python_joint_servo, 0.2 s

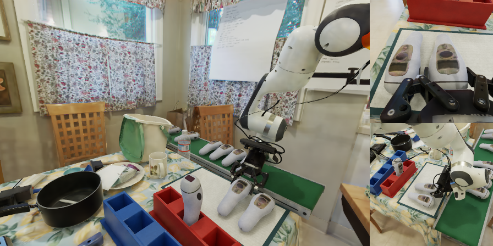R joints -9 53 -26 -112 79 105 16, 488 -127 46, 24 76 -61, 96 -29 2, 69. Camera 456 521 471, 39 -88 -27, -91 -41 4
arm.servo_j([-0.157, 0.917, -0.454, -1.956, 1.376, 1.834, 0.280])
arm.gripper.move(0.069)

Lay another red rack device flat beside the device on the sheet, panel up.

arm.servo_j([-0.175, 0.960, -0.435, -1.920, 1.401, 1.834, 0.248])
arm.gripper.move(0.035)
